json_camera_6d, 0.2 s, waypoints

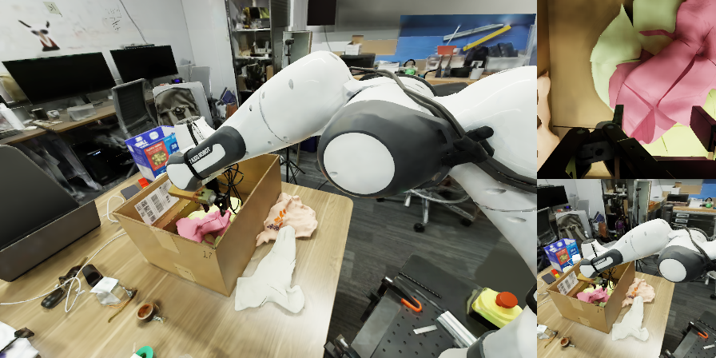R -193 119 746, 5 80 60, -94 -16 30, 60. Camera 680, -5 -80 -60
{"arm": {"position": [-0.193, 0.119, 0.746], "rotation": [-0.334, 0.583, -0.740, -0.941, -0.165, 0.295], "gripper": 0.060}}

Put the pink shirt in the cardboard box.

{"arm": {"position": [-0.185, 0.042, 0.677], "rotation": [-0.326, 0.580, -0.747, -0.944, -0.158, 0.290], "gripper": 0.066}}
